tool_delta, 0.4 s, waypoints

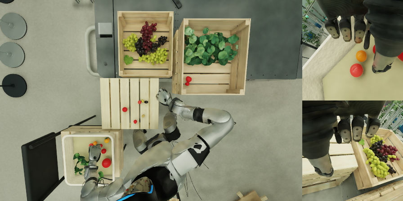R 76 712 -45, 14 99 -8, -89 16 42, 58, tips -15 56 143, -14 135 146, -20 81 88, -31 82 80, -48 89 77. L -390 780 -423, -37 91 -17, 20 26 95, 44, tips 4 64 143, 3 124 144, 11 84 89, 24 88 82, 39 94 78. Camera 987, 0 99 -10, 100 0 0

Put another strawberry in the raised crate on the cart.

R500500500500500500502t500501500i500500500r500500500 L515530437485487500506t500500500i500500500
